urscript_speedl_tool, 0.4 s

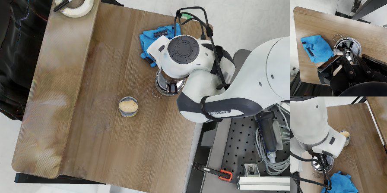R 82 1081 203, -1 100 0, 1 0 -100, 17. Camera 1175, 0 99 13, 100 0 0

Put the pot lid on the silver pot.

speedl(in_tool([0.001, 0.002, 0.000, 0.00, 0.00, 0.00]), a=5)
rq_move(254)
